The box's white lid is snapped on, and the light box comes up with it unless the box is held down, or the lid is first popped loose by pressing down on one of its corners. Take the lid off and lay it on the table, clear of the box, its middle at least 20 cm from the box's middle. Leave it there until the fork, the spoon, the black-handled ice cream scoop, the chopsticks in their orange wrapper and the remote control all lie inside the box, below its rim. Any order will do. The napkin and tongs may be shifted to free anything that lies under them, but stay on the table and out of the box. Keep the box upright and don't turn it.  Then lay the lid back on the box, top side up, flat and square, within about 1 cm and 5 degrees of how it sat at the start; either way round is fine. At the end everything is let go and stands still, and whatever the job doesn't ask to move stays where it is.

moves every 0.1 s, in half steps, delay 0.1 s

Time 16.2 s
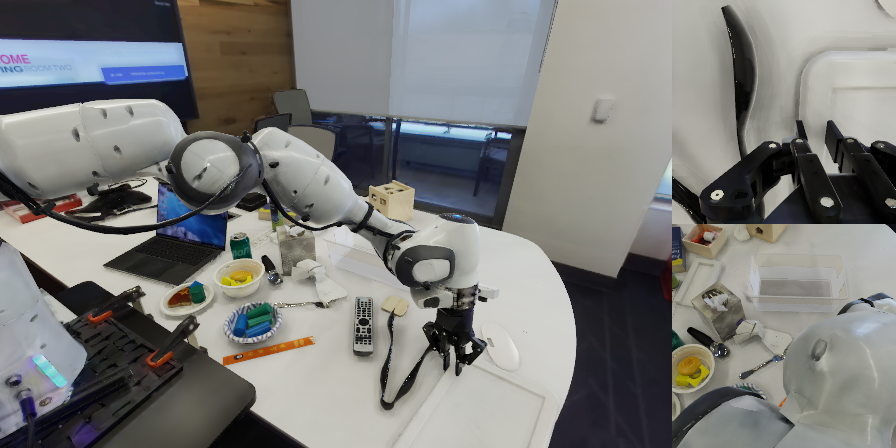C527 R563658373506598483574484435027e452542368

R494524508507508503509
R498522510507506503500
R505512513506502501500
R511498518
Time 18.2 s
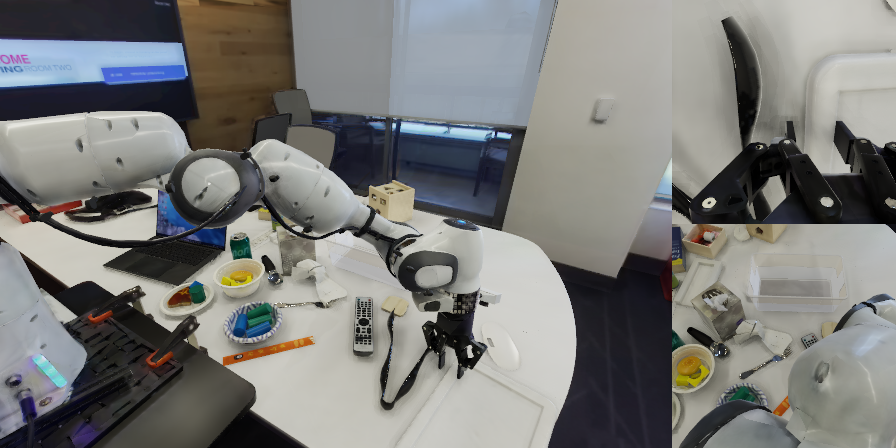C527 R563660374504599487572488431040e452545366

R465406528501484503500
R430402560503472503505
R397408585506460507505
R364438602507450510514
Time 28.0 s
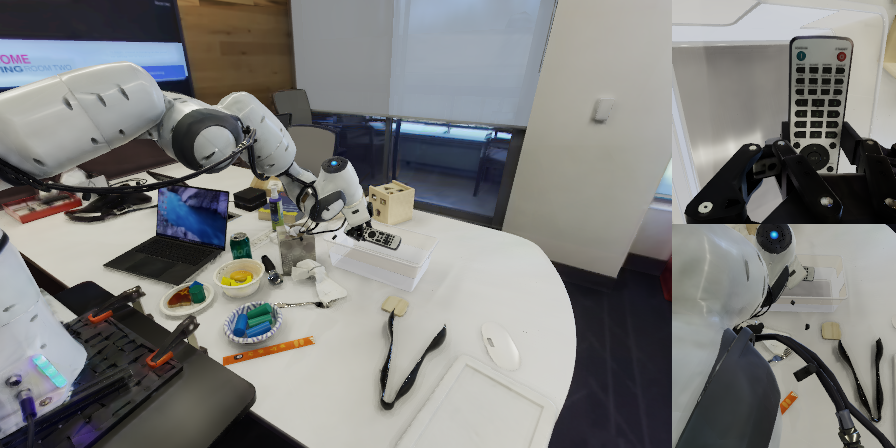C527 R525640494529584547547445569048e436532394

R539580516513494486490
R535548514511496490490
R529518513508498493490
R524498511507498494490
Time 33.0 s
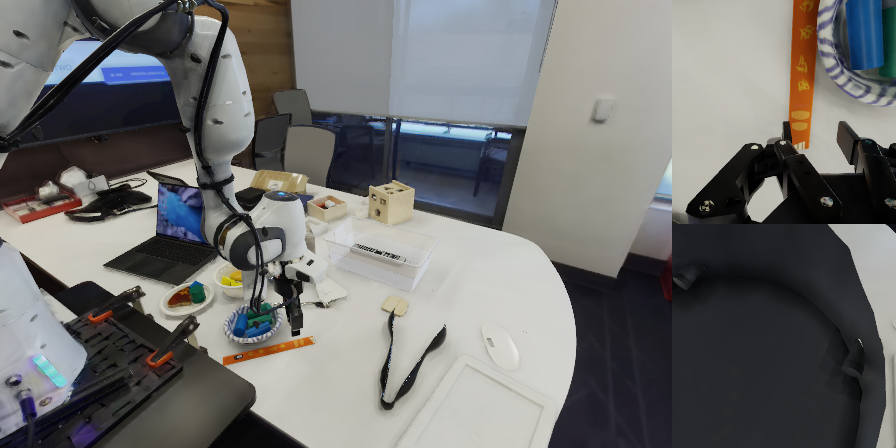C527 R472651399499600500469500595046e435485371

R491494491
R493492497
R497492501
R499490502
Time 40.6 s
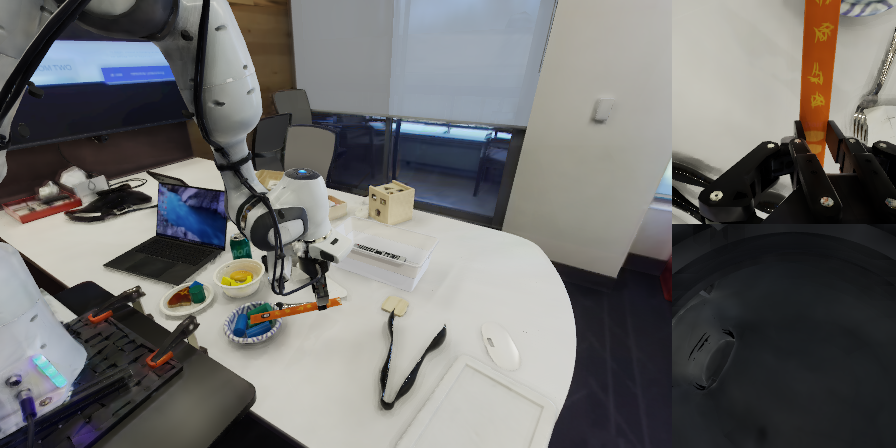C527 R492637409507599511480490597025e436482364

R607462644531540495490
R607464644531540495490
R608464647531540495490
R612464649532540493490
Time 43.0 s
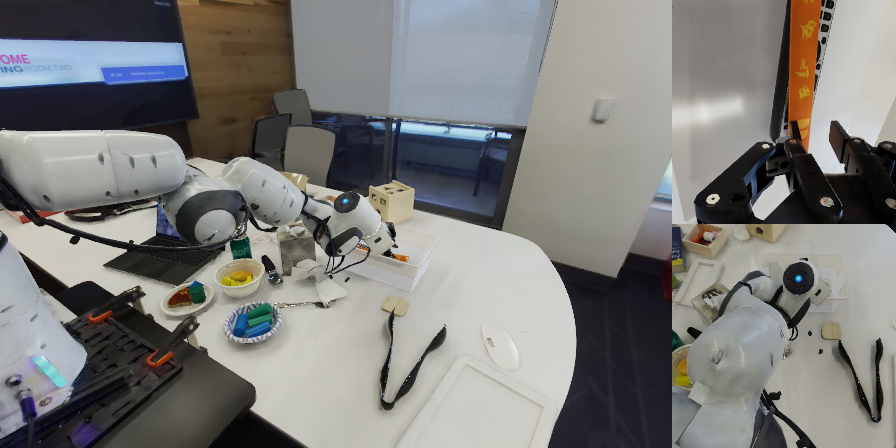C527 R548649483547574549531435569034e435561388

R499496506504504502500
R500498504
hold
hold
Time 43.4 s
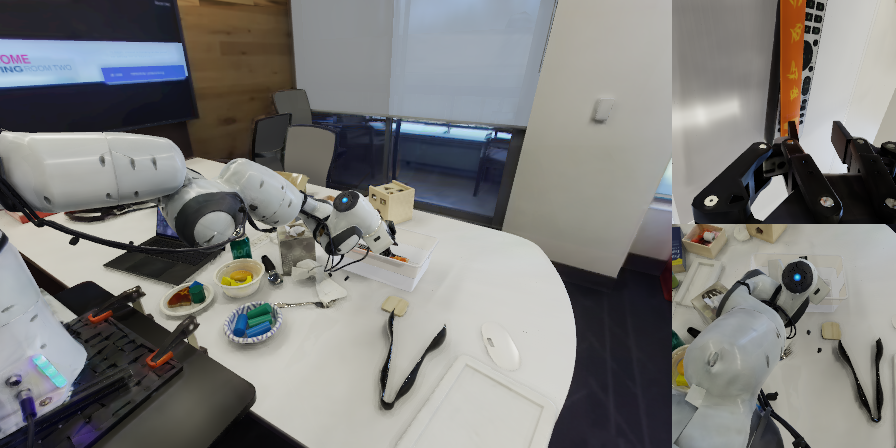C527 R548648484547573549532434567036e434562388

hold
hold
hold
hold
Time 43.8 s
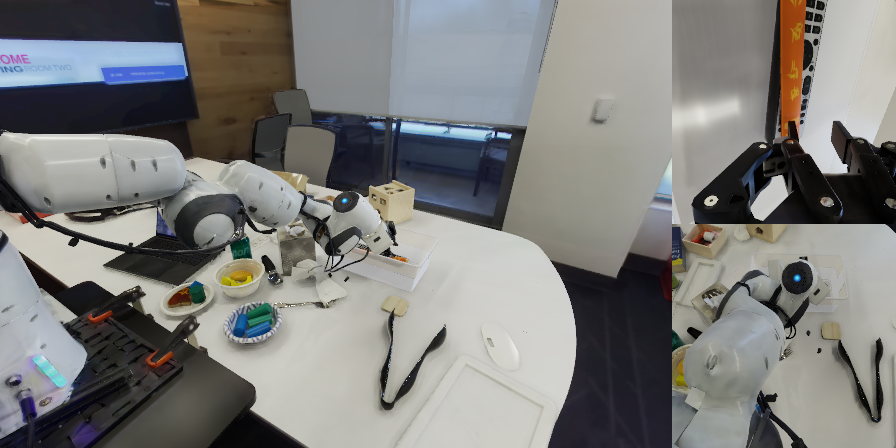C527 R548648484547573549533433567036e434563388

R500486500
R500472500
R498430499497498503500
R496392498492494503500
R482358487488492508500
R464336472484488510500
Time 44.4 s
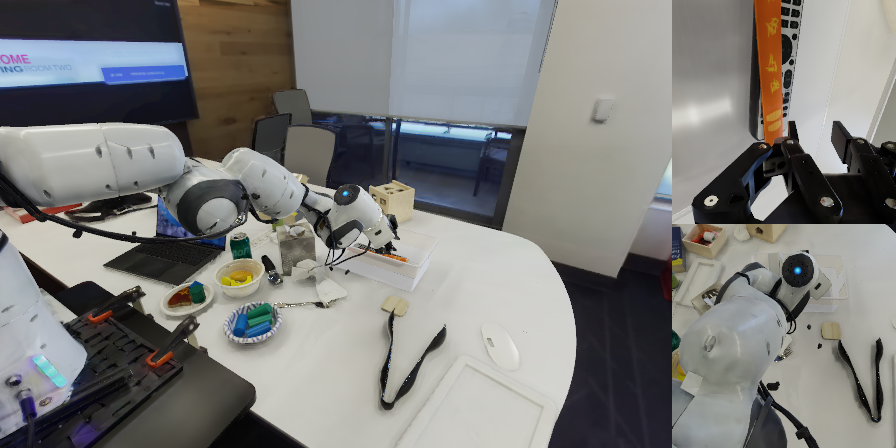C527 R550640486548572550533433566036e436553389

R421366442474482514500
R374418411463476523500
R319508377453470529500
R284574353447468533500
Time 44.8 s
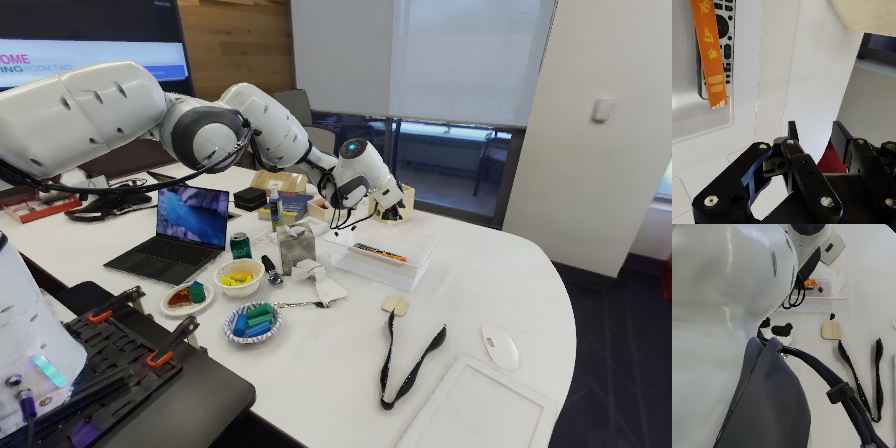C527 R551614486545575549530436571036e439526390

R267610341447468533500
R270610340452470528500
R287578355457470522500
R304550367461468517500
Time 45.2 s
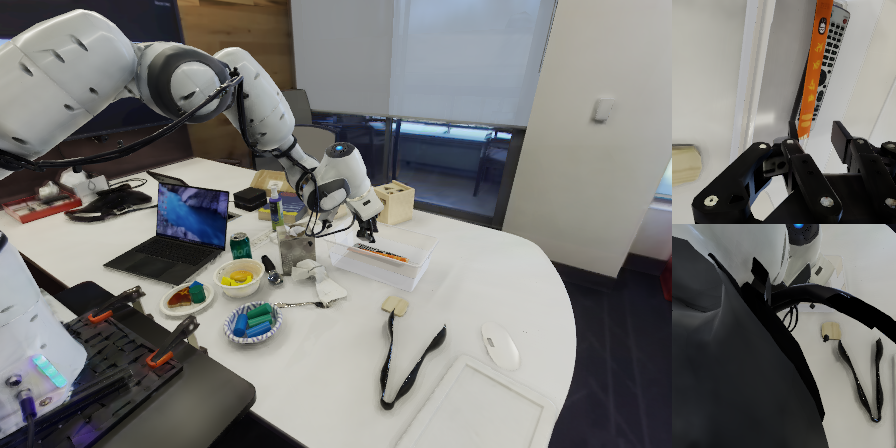C527 R526630469528589536530457585036e437507388

R310536377463466518495
R305544374462466520495
R306550372462466520500
R309550374463466518500
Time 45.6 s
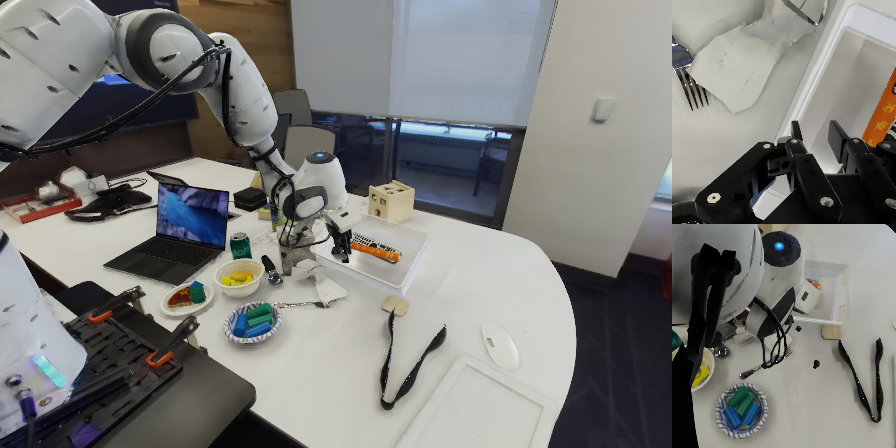C527 R504639455516596523524473593031e432498388

R322544385466466517500
R332536391468468516500
R356524407474470514500
R376512420477472511500
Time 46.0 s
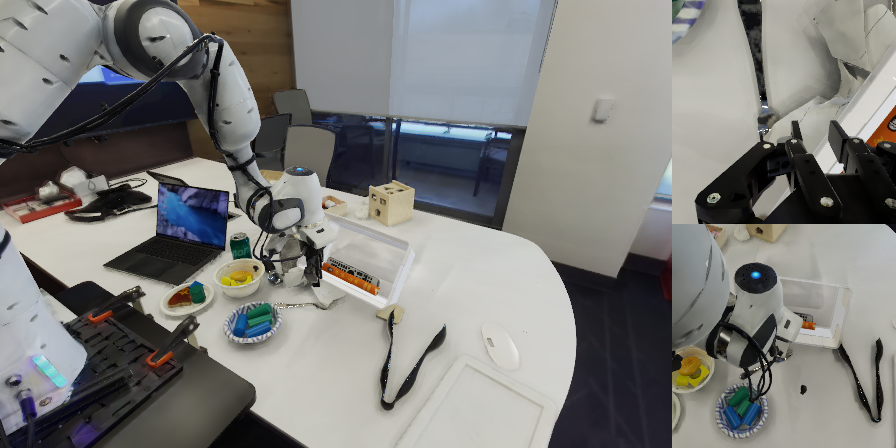C527 R483649441506599509516490598031e428495390

R403500438482476509500
R425490452488480508500
R445482466491482505500
R459478474495484502500
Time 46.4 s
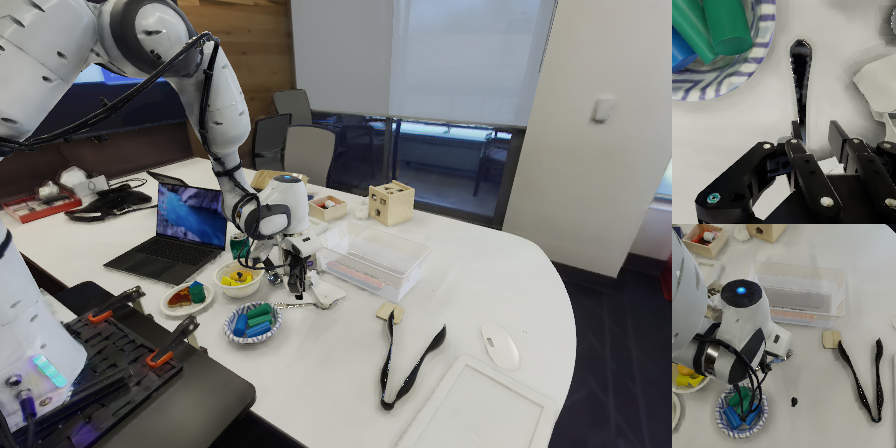C527 R473654434501600502511498599031e425494392

R465476480497484503500
R466476482497486503500
R468476483497486501500
R468476483497486501500
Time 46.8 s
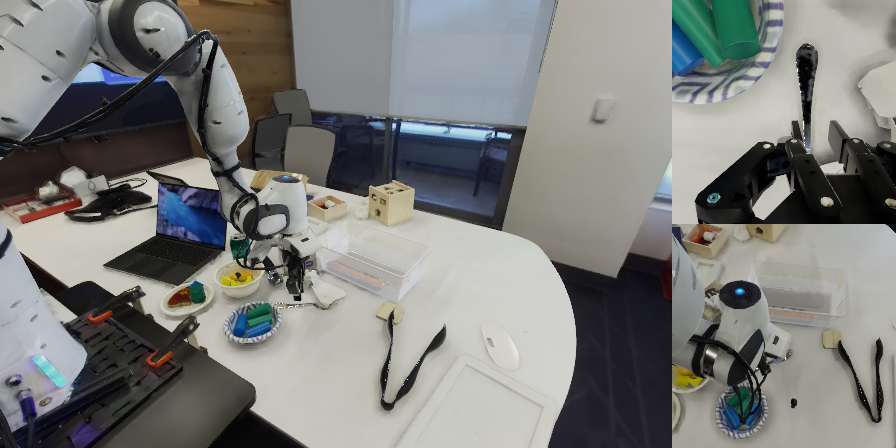C527 R472653433501600501510499600031e425493392

R470478484497488501500
R474486486499492502500
R481494489
R490500493
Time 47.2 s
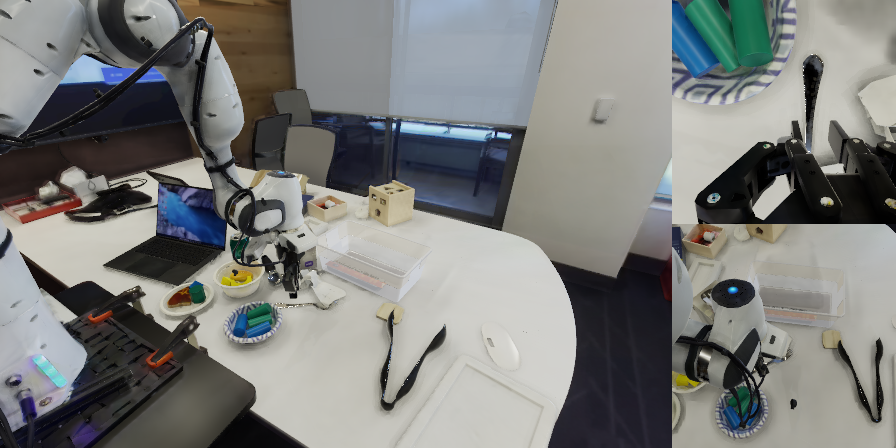C527 R469650431501600500505500600031e423490391

R498506499
R502506505
R504506506
R504506506
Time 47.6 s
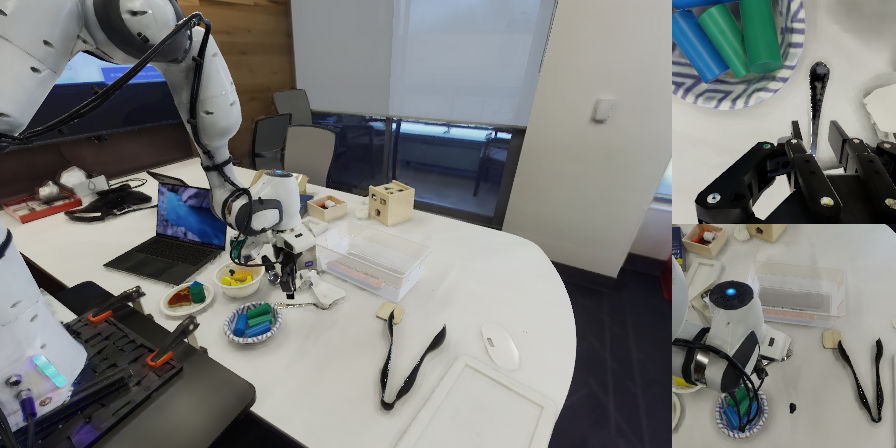C527 R467650430500600500504500600031e423489390

R506506505
R506506505
R507506503
R505506503
R505506503
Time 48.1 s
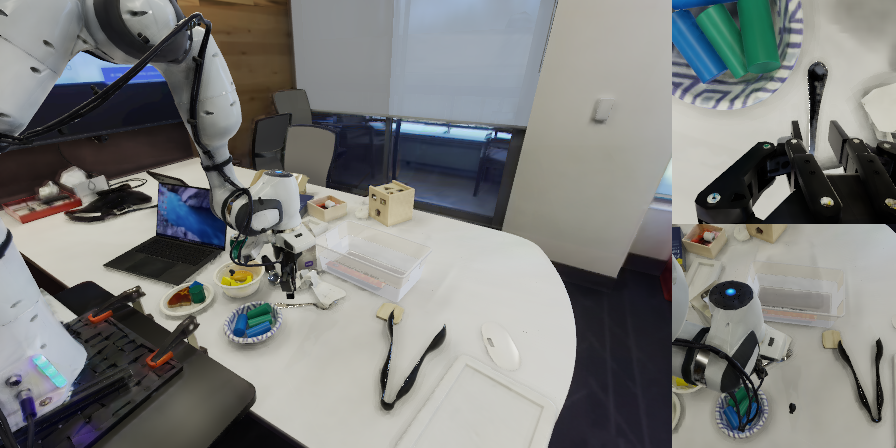C527 R467650430500600500504500600031e423489390

R503508503
R503506503
R501506503
R501504503
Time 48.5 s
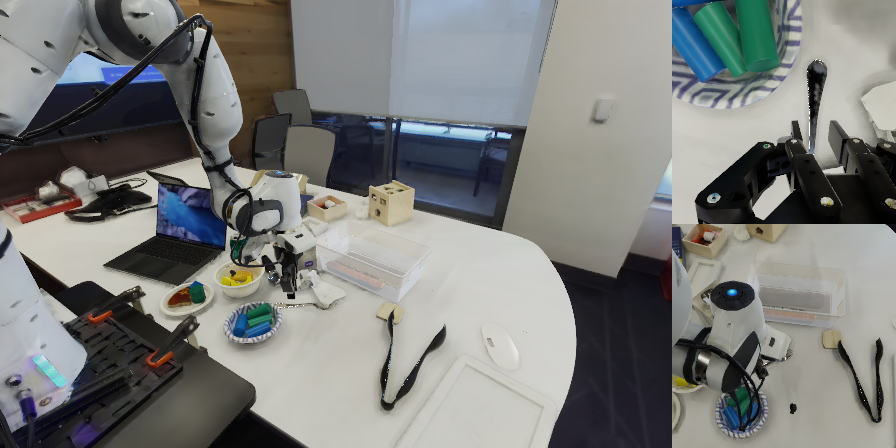C527 R468650431500600500504500600031e423489390

hold
hold
hold
hold
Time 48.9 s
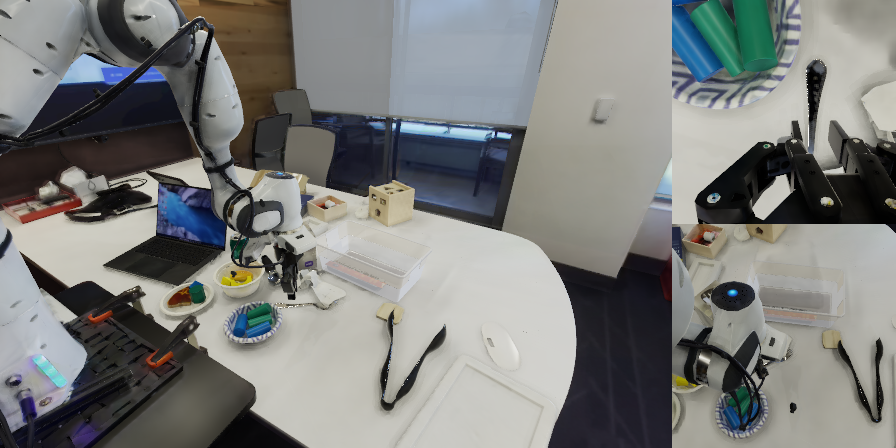C527 R468651431500600500504500600031e424490391

hold
R494510504
R490520508
R485542513
R483560517498502499500
R489560515
R494552513
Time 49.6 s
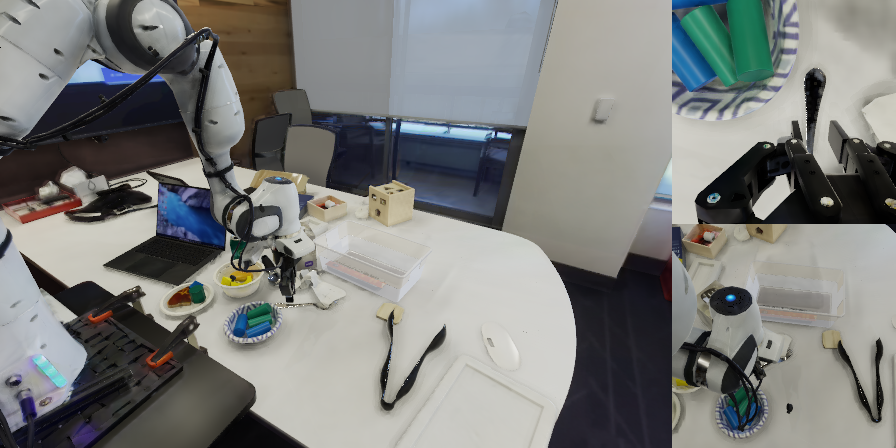C527 R466655432500600500503500600031e425493392

R498538508
R500526504
R499518502500506500500
R497512501500506500500
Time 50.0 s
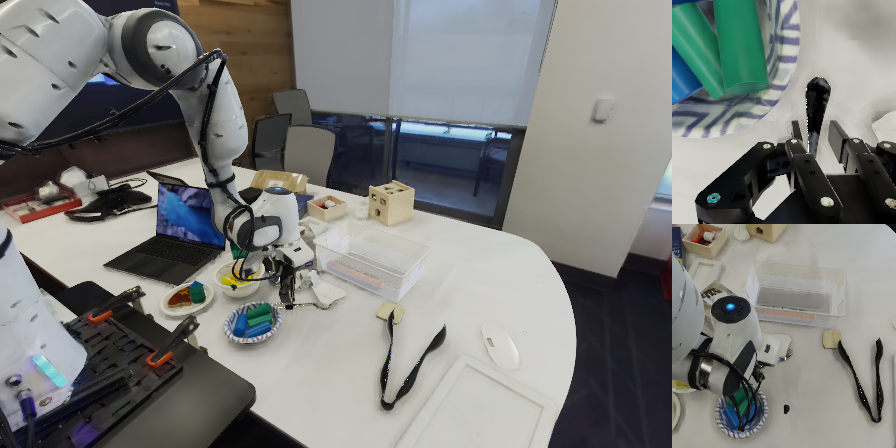C527 R465661433500600500502500600031e426498395

R497510501500506500500
R498510504501506498500
R498510504501506498500
R498510504500506500500
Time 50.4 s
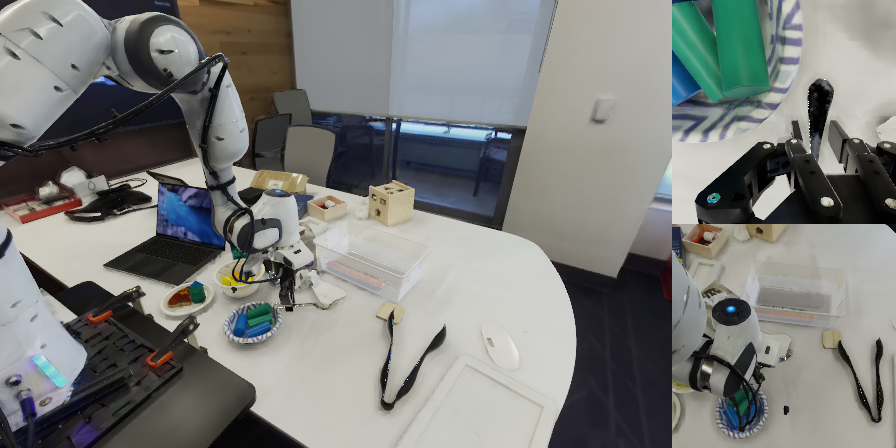C527 R465663432500600500502500600031e426500395

R498508504500506500500
R499508502500506500500
R497508501500506500500
R497508501500506500500
R497508501
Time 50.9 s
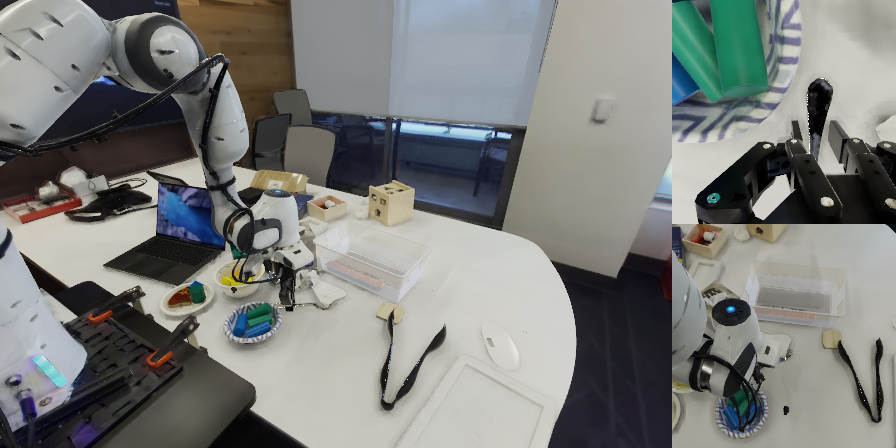C527 R465663433500600500503500600031e426500395

R497508501
R497508501
R497508501
R497508501
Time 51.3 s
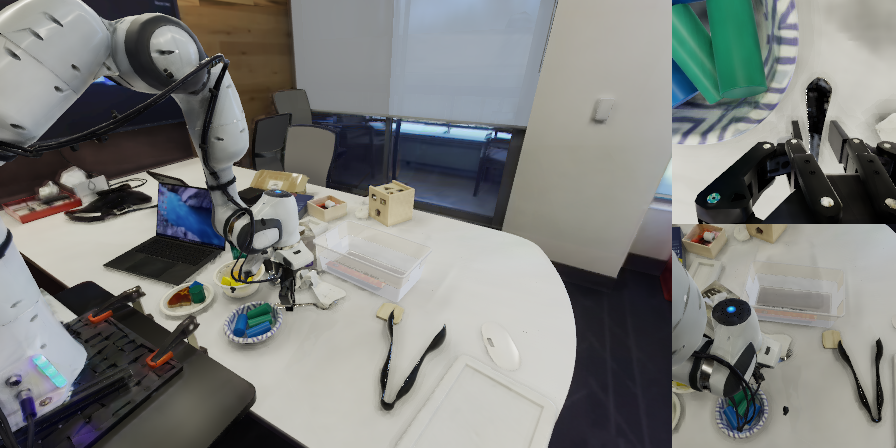C527 R465663433500600500505500600031e426500395

R497508501
R497508501
R497508501
R497508501
R497506501500500500469
R497504501500500500469
R497504501500500500473
R496502500500500500482
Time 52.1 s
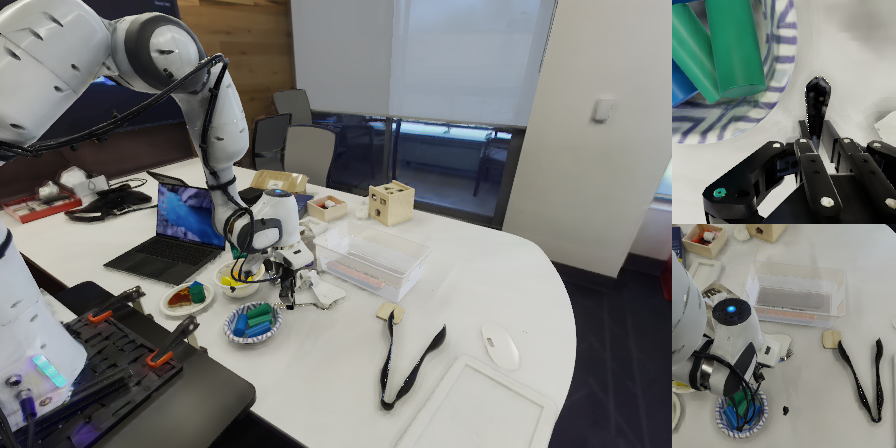C527 R466662433500600500505500600016e426500395

R494498499500500500486
R494500499500500500486
R481486502500500500486
R470474504
R444444503
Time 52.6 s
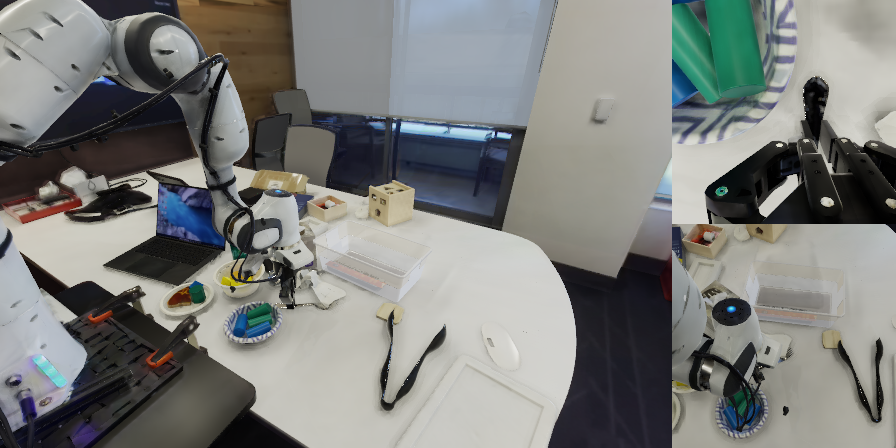C527 R465662433500600500505500600014e425499395

R421412499
R424382487
R437358475
R458366467
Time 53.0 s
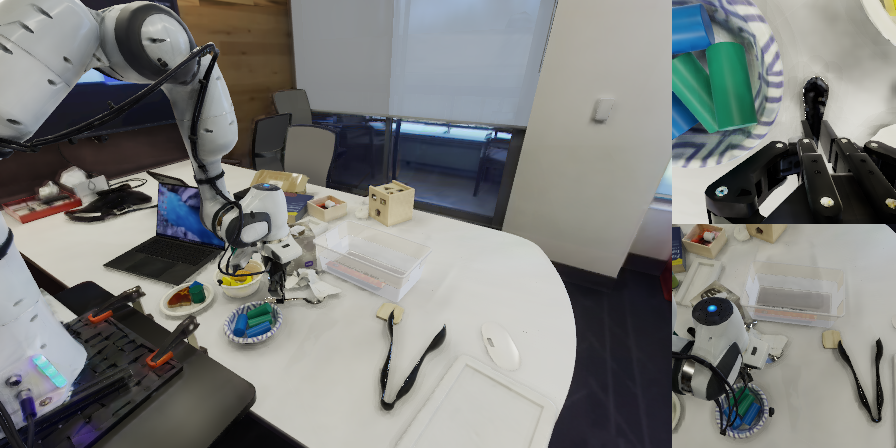C527 R457657435500600501505499600014e421494396

R473384459
R479416459
R481442465
R483458470
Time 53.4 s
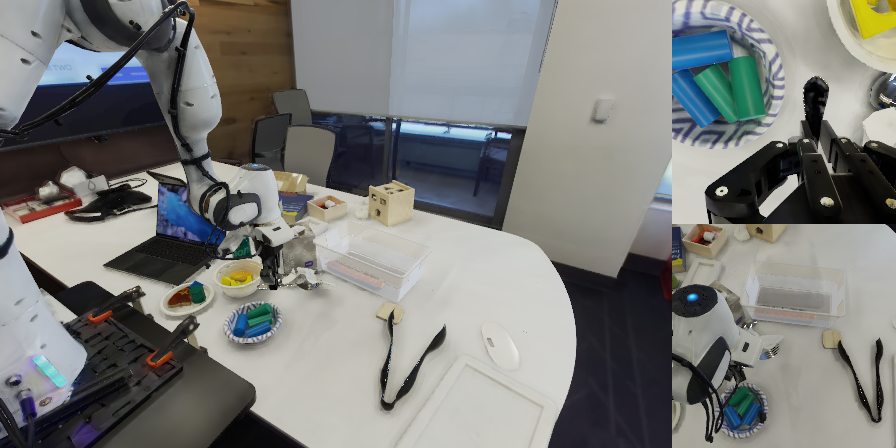C527 R455646434501600502505498600014e416484392

R485466475
R491468482
R496472494
R500478500
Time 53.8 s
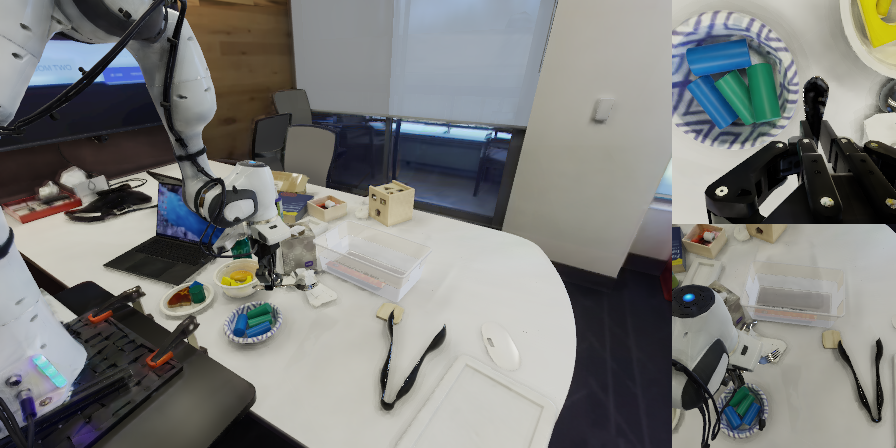C527 R453643431500600500505500600014e414481390

R501488503
hold
R502504501
R502508501
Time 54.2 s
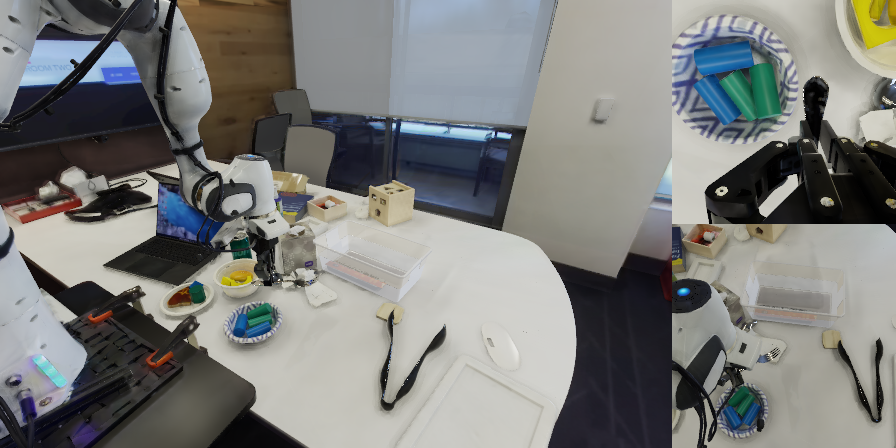C527 R452640431500600500505500600014e413478388

R504508502
R503508503
R503508503
R503508503
R503508503
R503508503
R505506504
R505504504
R506502507
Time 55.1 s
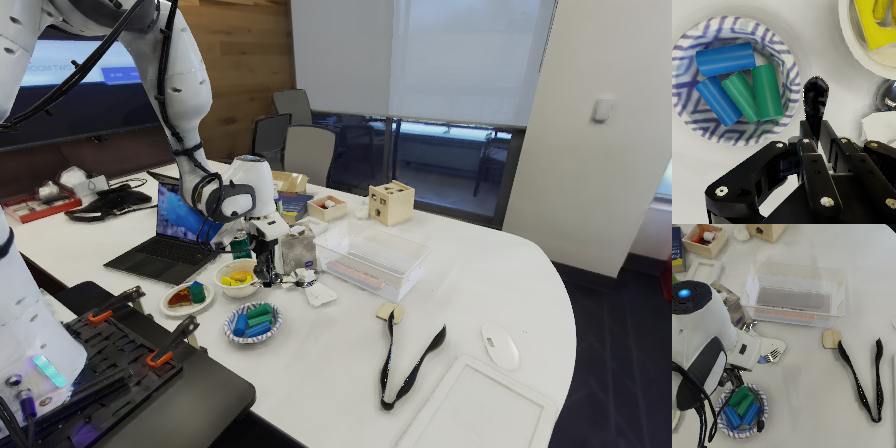C527 R452641430500600500505500600014e413479389

R505502504
hold
hold
hold
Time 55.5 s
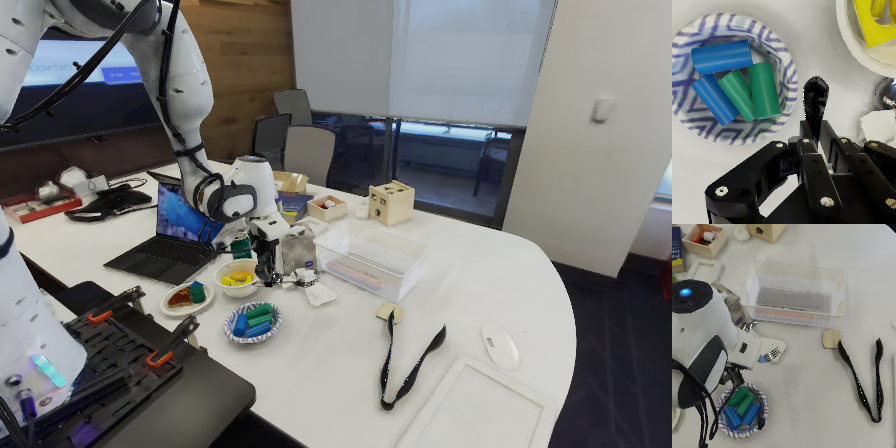C527 R453641431500600500505500600014e413479389

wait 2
R500484500
R500472500
R508432506503506499490
R515394511505510498490
R544378538510518498490
R565378559513526500490
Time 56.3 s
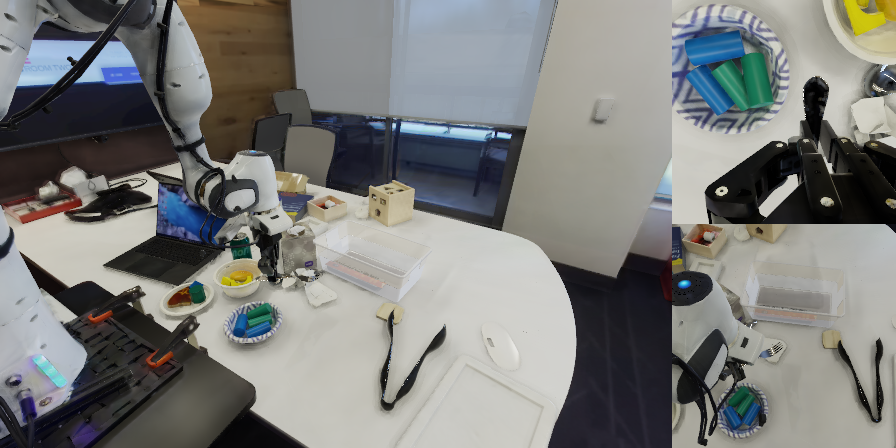C527 R456636433502600503508497600014e412477387

R591410580515530500490
R609446592515530500490
R622480598513530501490
R630504604513530501490
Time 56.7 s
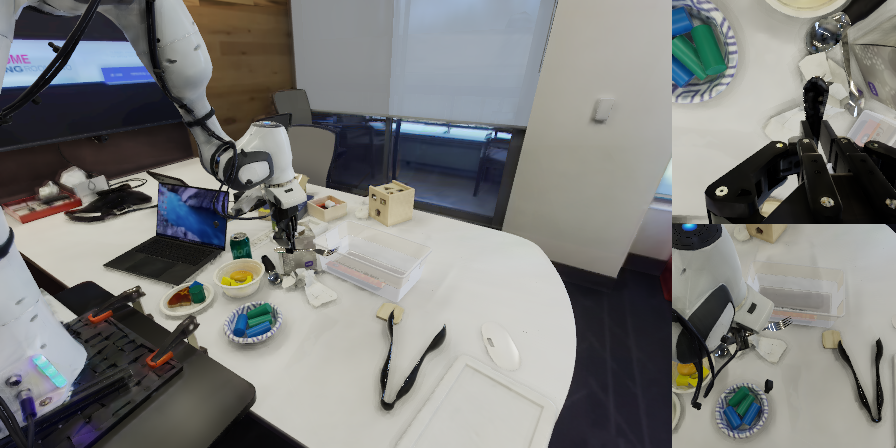C527 R470621446506599511522488597014e411474384

R637520610513530501490
R641528614513530501490
R642530617513528501490
R645528620514528502490
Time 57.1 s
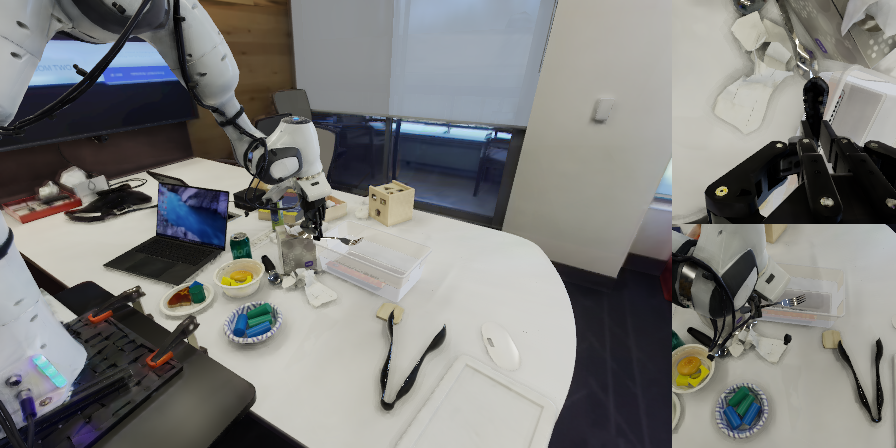C527 R488621461510598518536480591014e418483389

R644542617515530500490
R642558617518534499490
R622598598515530500490
R605632584511524501490
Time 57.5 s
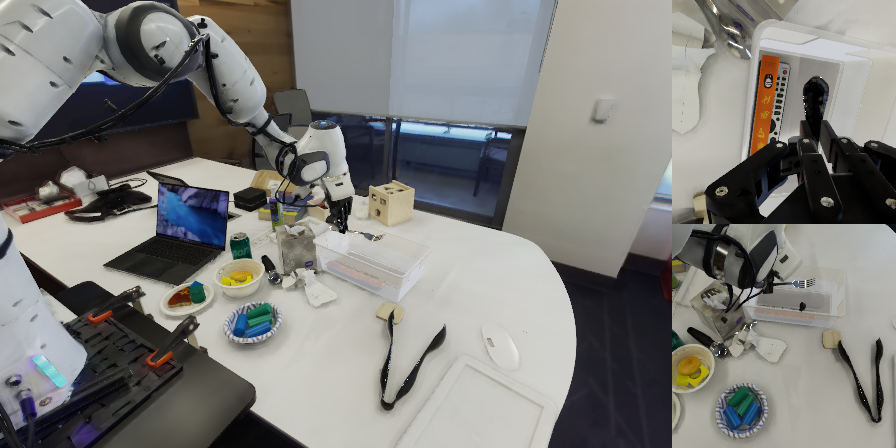C527 R507625476514596524549472583014e425500396

R575656557508516502490
R555662539506512501490
R537642524506510501490
R530616521507508499490
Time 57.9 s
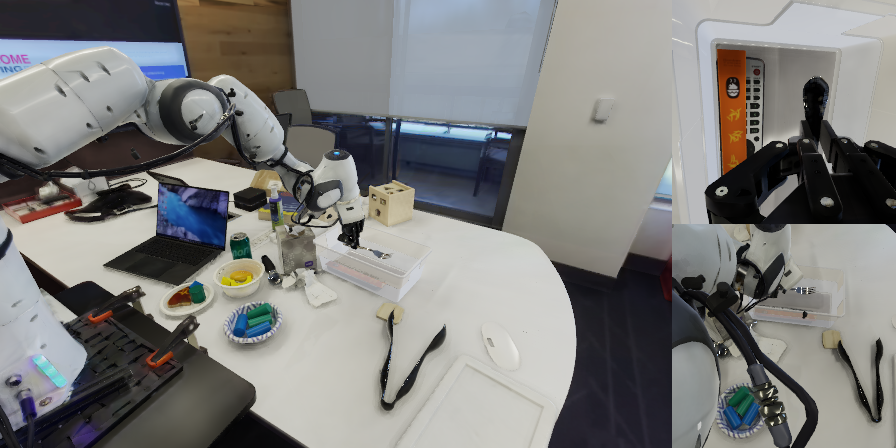C527 R515646483516595526555470578014e430524400

R527576517507506499490
R527546517507504499490
R525520514505504498490
R523504508
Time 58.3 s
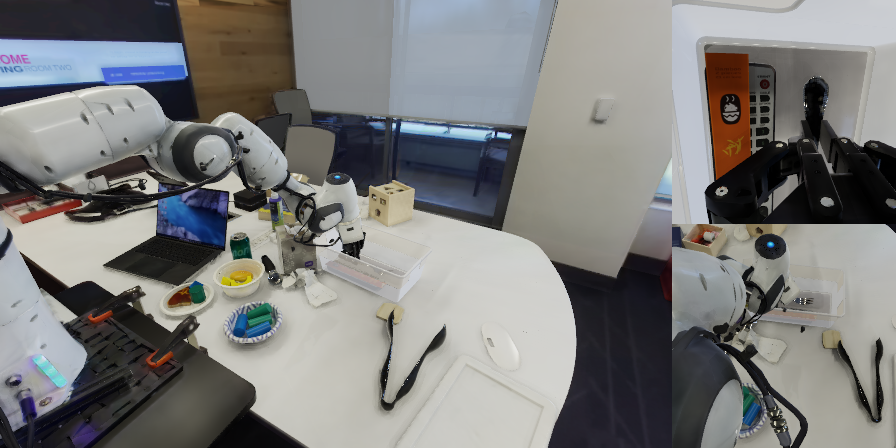C527 R516660485517595527557469576014e431540399

R520498505504504502514
R515498500502502501511
R514498498501502503511
R511498494
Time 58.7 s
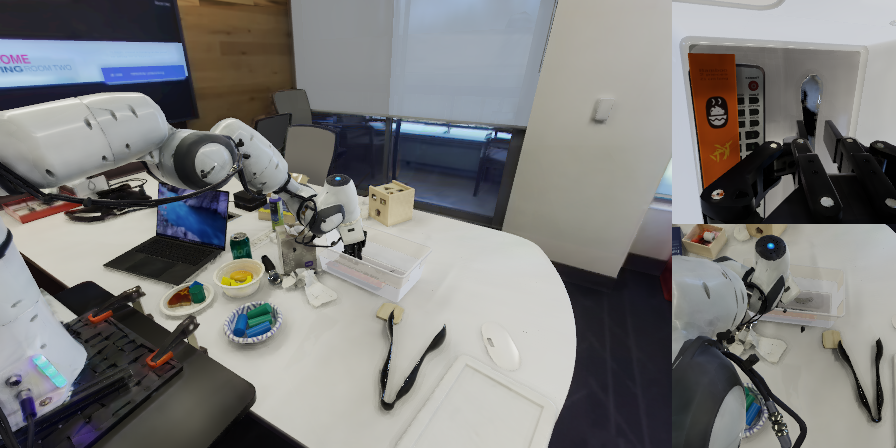C527 R517660486518594528557467575024e431543399

R509500495
R506500496
hold
hold
